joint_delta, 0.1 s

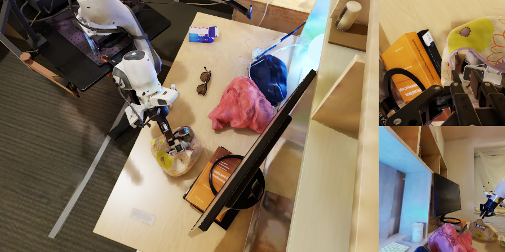R joints -29 38 6 -108 -26 181 -67, 720 -259 152, 54 -18 -82, -75 34 -57, 20. Camera 1074 -530 1138, -31 33 -89, 74 67 -1

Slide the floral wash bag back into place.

R504541495541474520467501
